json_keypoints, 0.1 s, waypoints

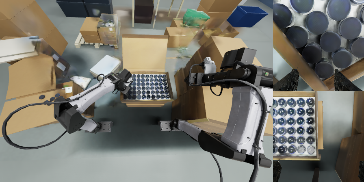R 273 -353 334, 43 3 -90, -1 -100 -4, 94. L 291 87 132, 14 -9 -99, -59 -81 -1, 45. Camera 57 -1 752, 34 -1 -94, -2 -100 1
{"right": {"points": [221.0, -356.2, 442.6, 273.6, -295.8, 336.5, 272.5, -409.7, 332.4]}, "left": {"points": [274.1, 98.1, 250.7, 272.0, 60.6, 132.2, 310.2, 113.0, 132.7]}}

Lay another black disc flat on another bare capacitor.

{"right": {"points": [220.9, -356.1, 442.7, 273.5, -295.6, 336.8, 272.5, -409.5, 332.6]}, "left": {"points": [275.5, 146.6, 250.9, 273.8, 110.0, 132.1, 310.0, 163.6, 132.7]}}
